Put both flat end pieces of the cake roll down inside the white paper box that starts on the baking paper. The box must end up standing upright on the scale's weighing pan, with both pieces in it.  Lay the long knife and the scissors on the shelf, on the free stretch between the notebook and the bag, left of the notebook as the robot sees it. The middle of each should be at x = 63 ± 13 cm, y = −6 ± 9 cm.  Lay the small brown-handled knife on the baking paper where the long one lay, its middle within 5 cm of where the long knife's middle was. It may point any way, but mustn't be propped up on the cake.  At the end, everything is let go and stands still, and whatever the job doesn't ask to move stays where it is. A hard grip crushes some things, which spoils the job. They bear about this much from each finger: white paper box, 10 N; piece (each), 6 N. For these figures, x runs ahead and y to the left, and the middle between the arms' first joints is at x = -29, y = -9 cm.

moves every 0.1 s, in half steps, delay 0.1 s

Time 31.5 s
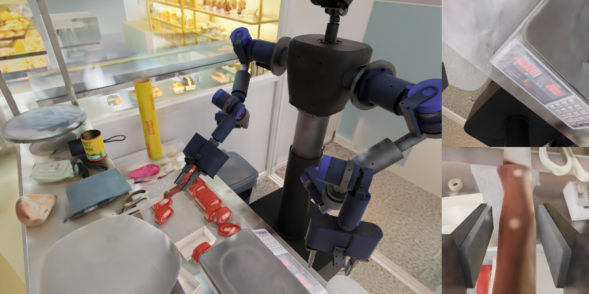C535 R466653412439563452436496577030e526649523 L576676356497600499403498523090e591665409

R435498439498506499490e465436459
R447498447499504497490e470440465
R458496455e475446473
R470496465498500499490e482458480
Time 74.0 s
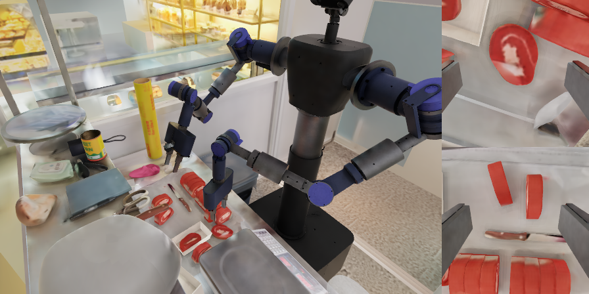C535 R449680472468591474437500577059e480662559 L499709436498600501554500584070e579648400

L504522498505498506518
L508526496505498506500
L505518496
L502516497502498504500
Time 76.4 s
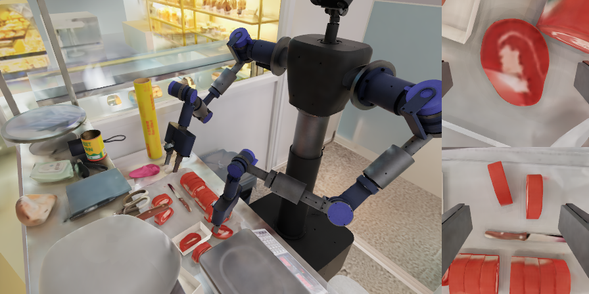C535 R449680472468591474437500577059e480662559 L502723433484598510551500586083e594660393

L500504500501500503500
L502504501
L503506499
L501504498502498501500
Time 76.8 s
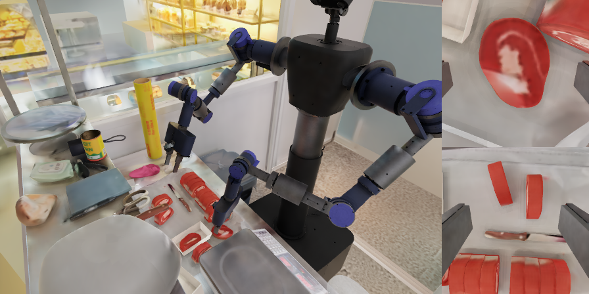C535 R449680472468591474437500577059e480662559 L502724433483598510551500586083e595661392

hold
hold
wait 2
L499510502
L499518502
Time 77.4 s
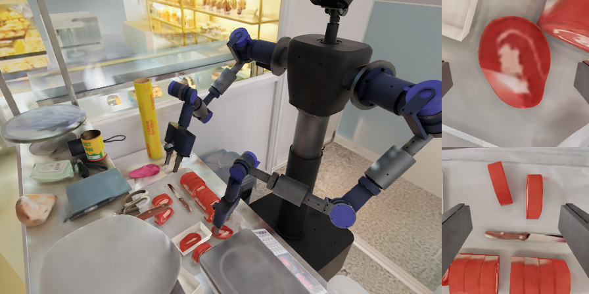C535 R449680472468591474437500577059e480662559 L502724433482598511551500586083e596661392

L499520502
L500520500
L502516501
L502516501
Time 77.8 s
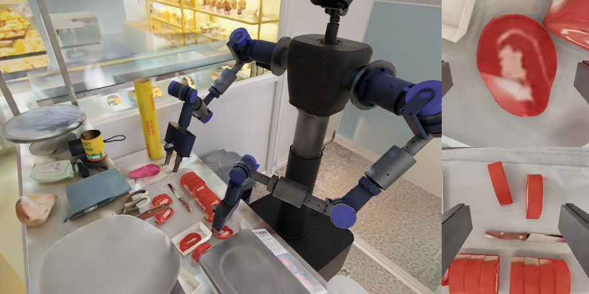C535 R449680472468591474437500577059e480662559 L502728433482598511550500586083e596662393

L499514502
L499512502
L500508500
L500506500
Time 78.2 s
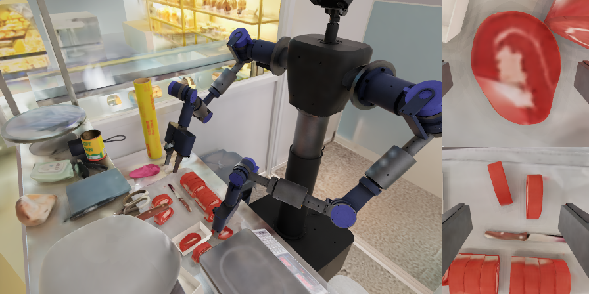C535 R449680472468591474437500577059e480662559 L502731433482598511550500586083e597663393

L500508500
L500510500
L500508500
L499506502
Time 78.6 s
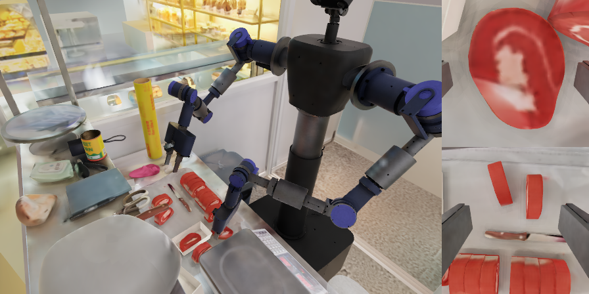C535 R449680472468591474437500577059e480662559 L502733433482598511550500586083e597663393

L501506503
L502506501
L500504500
L500504500
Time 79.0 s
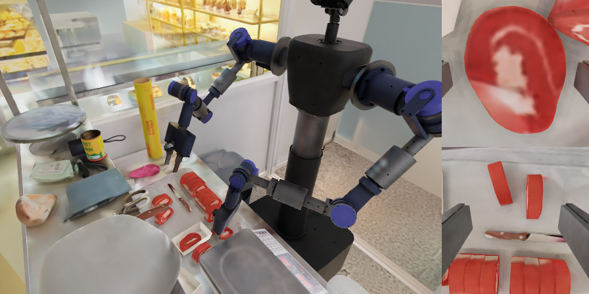C535 R449680472468591474437500577059e480662559 L502734433482598511550500586083e597663394

L500506500
L500506500
L500504500
L499504502
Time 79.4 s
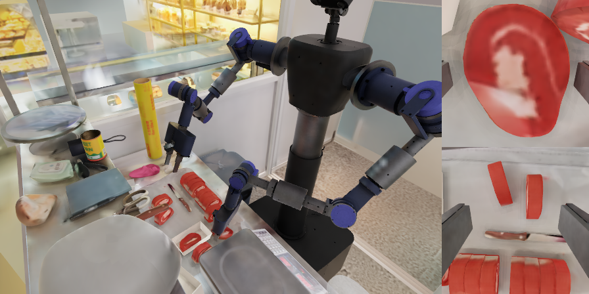C535 R449680472468591474437500577059e480662559 L502735433482598511550500586083e597663394

L499504502
L500504500
L500504500
L499502502500502500489
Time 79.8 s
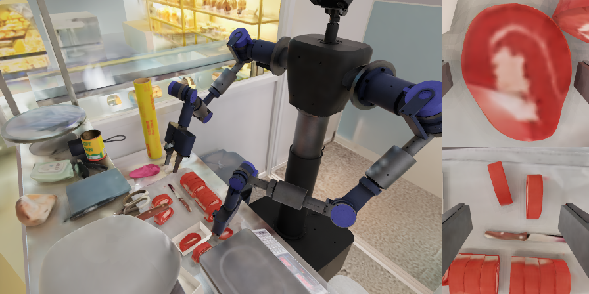C535 R449680472468591474437500577059e480662559 L502736433482598511550500587083e597663394

L498500503500502500489
L496500502
L496500502500500500485
L499500502500500500486
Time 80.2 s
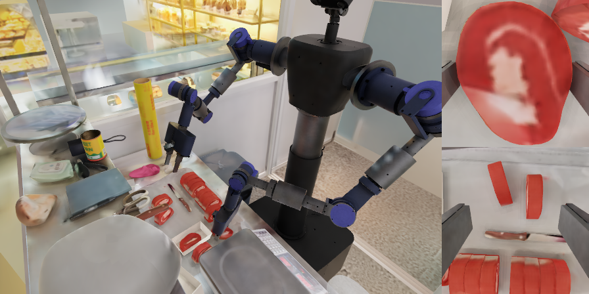C535 R449680472468591474437500577059e480662559 L502736433483598511551500586068e597663394

L500498500500500500495
hold
hold
hold
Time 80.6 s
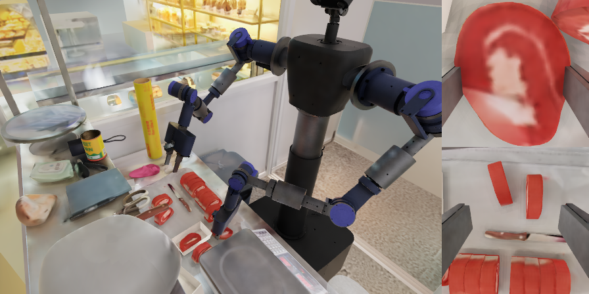C535 R449680472468591474437500577059e480662559 L501736433483598511551500586061e597663395

hold
hold
hold
hold
L500500500500500500504
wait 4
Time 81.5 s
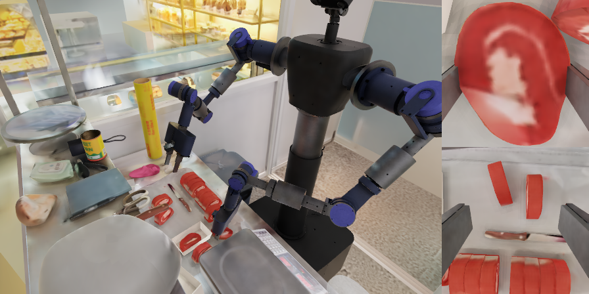C535 R449680472468591474437500577059e480662559 L501736433483598511551500586064e597663395

hold
L500500500500500500495
L502500501500500500495
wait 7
L501498498
L505494496
L504474498
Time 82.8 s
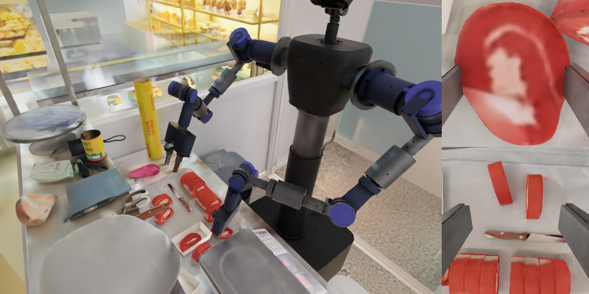C535 R449680472468591474437500577059e480662559 L501736434482598511551500586061e597663394

L501458498
L498436499
L496418499
L482416498502494501500
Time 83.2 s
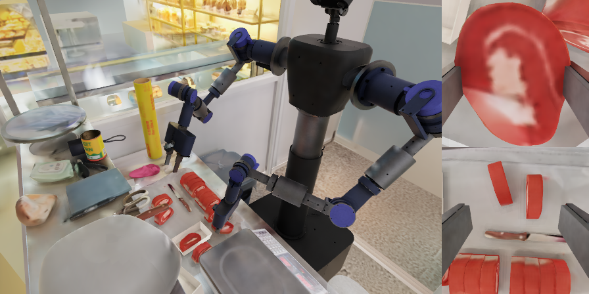C535 R449680472468591474437500577059e480662559 L502723434483598511551499586061e594660393

L472418495500490500500
L461434493499486502500
L453452497502482501500
L475476498500490500500
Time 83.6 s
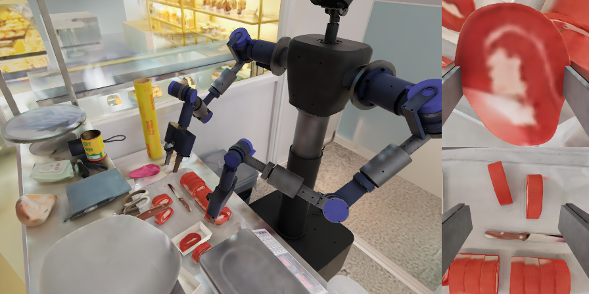C535 R449680472468591474437500577059e480662559 L495710432481598510543499590061e588656393

L493492500
hold
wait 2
L499502502500496500500e497498501
L492512504501488498500e491494506
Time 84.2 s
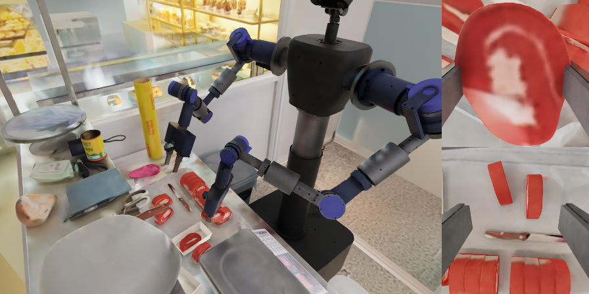C535 R449680472468591474437500577059e480662559 L493708432481598509539500592061e585653394

L481524507501476496500e483486510
L476532508502466494500e475480515
L469534506501460496500e473476518
L465538498498452496500e469472520
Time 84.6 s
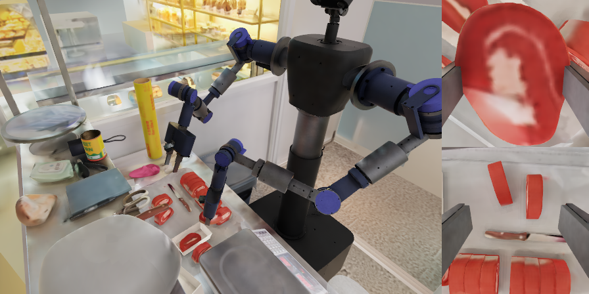C535 R449680472468591474437500577059e480662559 L489714433483598506520498598061e582651396

L462538491497450498500e468470522
L462534484497448501500e471470521
L461528479498448503500e474472521
L463520473497454505500e477472520
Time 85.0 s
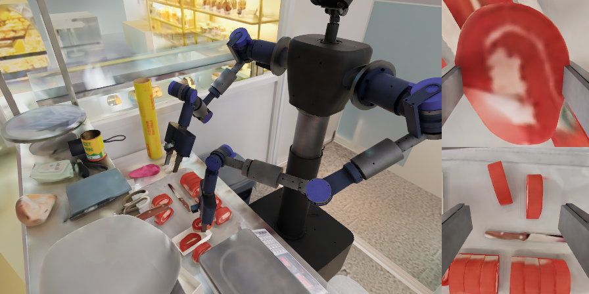C535 R449680472468591474437500577059e480662559 L482722431484599498480499598061e576644401

L467514473497462505500e480476518
L476508479498470503500e484482516
L485502487498482503500e492488509
L493500496499494502500e497496501
